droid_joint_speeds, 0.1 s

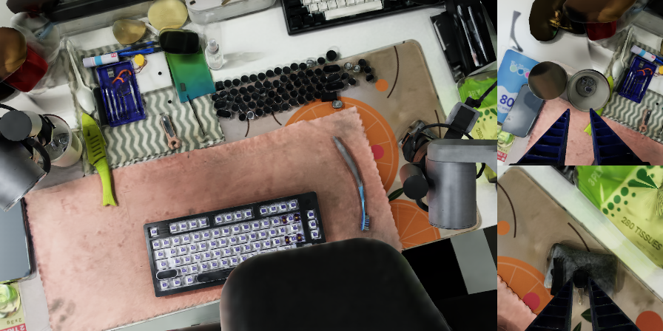R joints -49 -79 83 -126 -28 68 32, 289 -355 42, 35 -28 -89, -63 -78 0, 22. L joints -73 89 -75 -116 70 68 5, 400 348 187, 32 18 -93, 50 -87 0, 29. Camera 147 22 1113, 16 -3 -99, -18 -98 0

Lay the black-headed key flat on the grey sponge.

[0.03, 0.00, 0.02, 0.07, 0.05, -0.08, -0.01, 1.00, 0.00, 0.00, 0.00, 0.00, 0.00, 0.00, 0.00, 0.72]
